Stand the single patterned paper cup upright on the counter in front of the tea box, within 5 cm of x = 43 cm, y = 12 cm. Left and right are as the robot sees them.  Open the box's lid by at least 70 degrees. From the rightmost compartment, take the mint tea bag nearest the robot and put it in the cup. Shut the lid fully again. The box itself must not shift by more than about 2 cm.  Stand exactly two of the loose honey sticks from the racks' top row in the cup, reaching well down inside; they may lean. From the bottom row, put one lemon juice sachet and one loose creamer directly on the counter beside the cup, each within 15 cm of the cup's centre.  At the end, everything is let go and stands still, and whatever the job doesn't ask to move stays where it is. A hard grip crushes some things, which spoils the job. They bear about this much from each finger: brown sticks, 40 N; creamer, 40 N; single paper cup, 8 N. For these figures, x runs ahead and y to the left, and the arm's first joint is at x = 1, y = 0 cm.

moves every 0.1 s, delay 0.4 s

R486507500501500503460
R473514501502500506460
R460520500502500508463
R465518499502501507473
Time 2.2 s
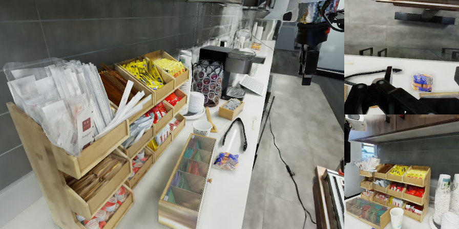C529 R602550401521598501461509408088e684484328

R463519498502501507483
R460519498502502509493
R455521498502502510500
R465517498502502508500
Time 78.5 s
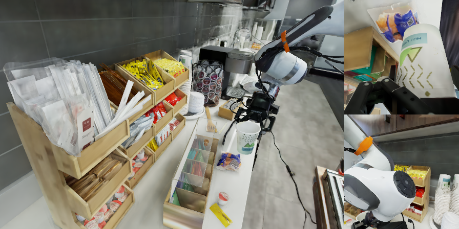C529 R573611407461575446578496438079e642481364

R481496453503503503500
R481497452502503503500
R482497454502503503500
R483503455502503503500
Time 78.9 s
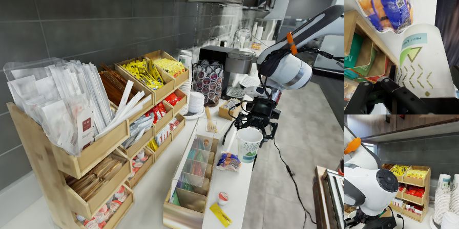C529 R571611397463575446580496440079e645480360

R484509457503504502500
R489510468503504502500
R493519475503503502500
R495524483502503502500
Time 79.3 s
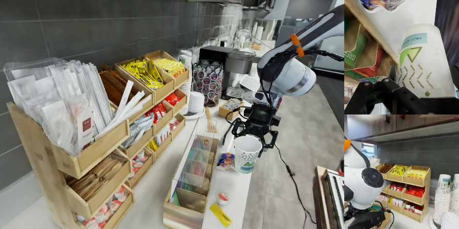C529 R565611384463575445580497441079e648479356

R496526488502502502500
R498529493503501501500
R499529496503501501500
R499526498504500501500
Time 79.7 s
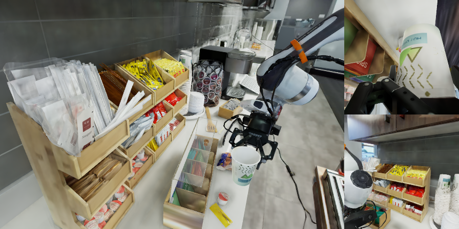C529 R560614372461575446579497439079e647479354

R498521500504500502500
R498518502504500502500
R497515502504500502500
R498514503504501502500
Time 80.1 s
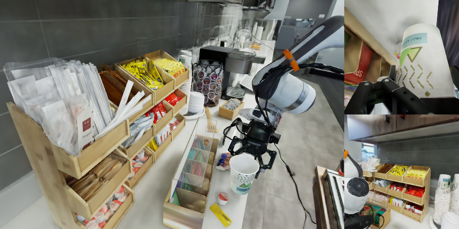C529 R560621369461574446579497438079e641480356

R498514502504501502500
R498514502503500502500
R499514502503500501500
R499511502503500501500
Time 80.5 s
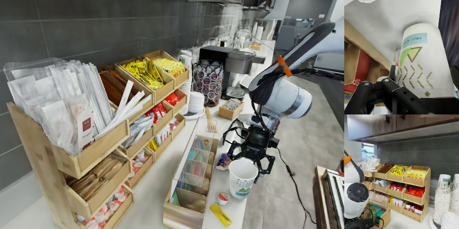C529 R559625368461574446579497438079e637481357

R499508502503500502500
R498506501503500502500
R498504501503500502500
R499503501503500502500
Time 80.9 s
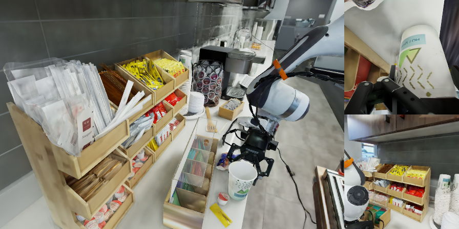C529 R559628369461575446579497438079e634482358

R499503501503500502500
R500503501503500501500
R501503500
R502502499
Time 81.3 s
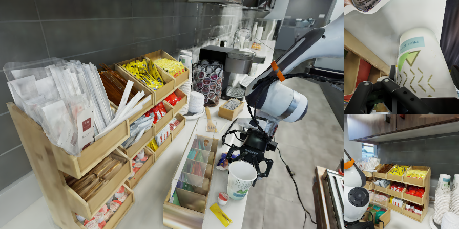C529 R559629369461575446579497438079e633482358

R503501499
R503500499
R502500499
hold
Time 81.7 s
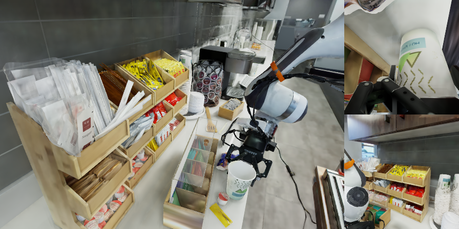C529 R558629369460575448579499438079e633482358

hold
hold
hold
hold
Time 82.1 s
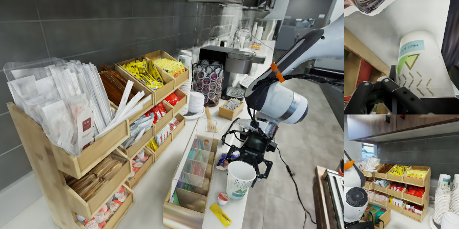C529 R559630369460576448579499438079e633482358

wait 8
R500498500500501500509
R501498500500501500509
R501498501500500500507
R501498501
R507487509
R513477516
R519467522
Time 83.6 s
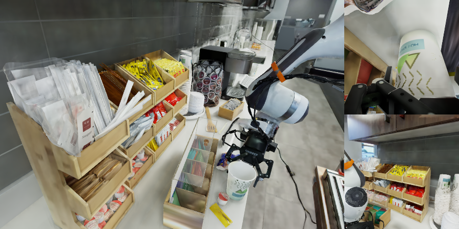C529 R559629369460575448579500438088e633482358

R522459525
R523455524
R523455523
R515463528498498501500
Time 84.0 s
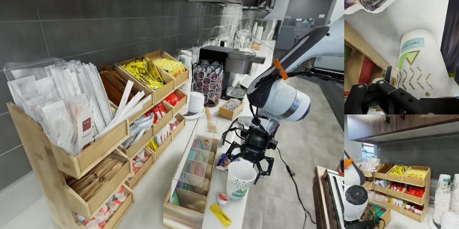C529 R560627371460576449579501439088e636481357

R507471534498495501500
R501480537498493501500
R495487543498491500500
R492492547499489500500
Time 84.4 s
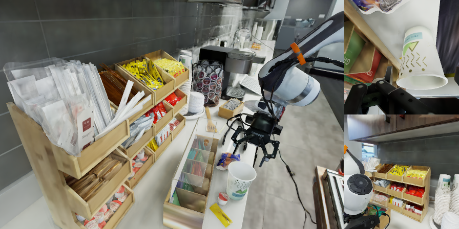C529 R565615380459576450579503439088e648479355

R491497551499488500500
R494503542499490499500
R494505544499489498500
R494504545499488499500
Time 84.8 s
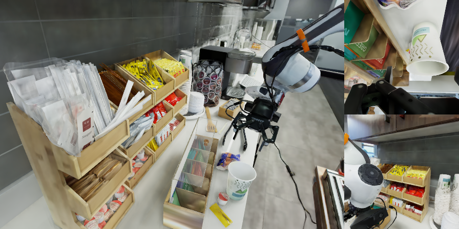C529 R564606389457574448581507442088e651479356

R493501550499487499500
R496503543499489499500
R490507542499489499500
R486511539499489498500
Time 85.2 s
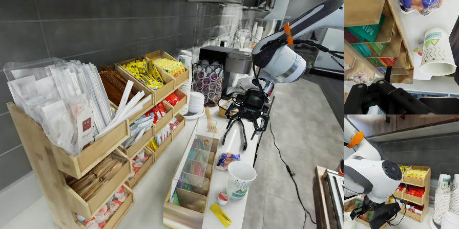C529 R560603400458573446585510449088e644480361

R485512535499490498500
R482517525499492497500
R483521516498493497500
R483521508498495497500
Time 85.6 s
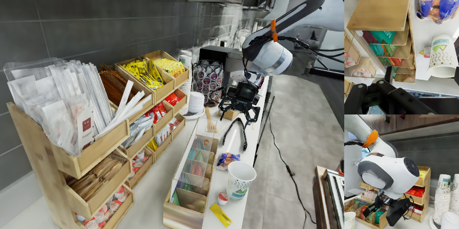C529 R556601411460572444589514456088e636483366

R485520505497496498500
R490515505497497498500
R492514505497498498500
R493512504497498499500
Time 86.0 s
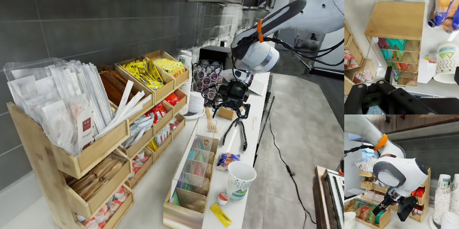C529 R550603417464573443591514461088e628487370

R493512503497499499500
R493513502497499499500
R495512503498498498500
R495513504498498498500
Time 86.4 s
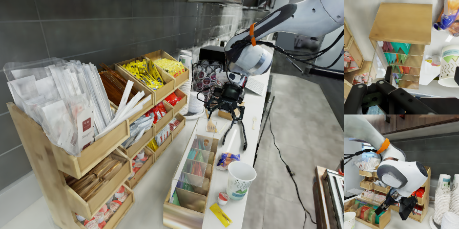C529 R546605417465573442592514462088e624489372

R494513504498498498500e492510513
R496513504e493509513
R498512505
R502512507499500497500
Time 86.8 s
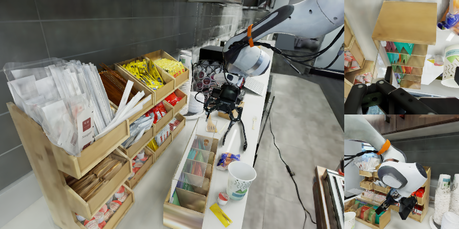C529 R544606416465573441592514462088e623490373

R503512508499500497500
R503512507499500497500
R503512507499500497500
R502511506499499497500
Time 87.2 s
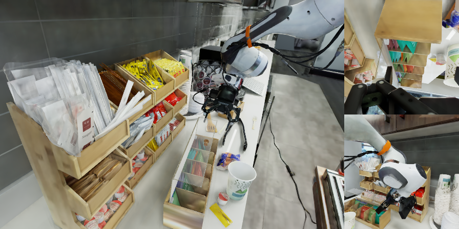C529 R542606415465572440592515463088e623491374

R502508504
R501504502
hold
R501497499
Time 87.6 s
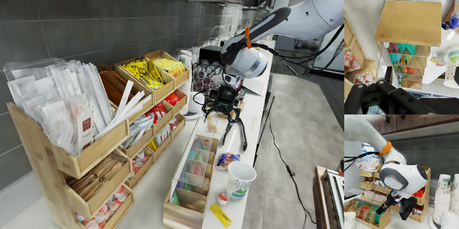C529 R542608416465572440592514463088e622492375

R502496498
R502496498
R502497498
R502498498
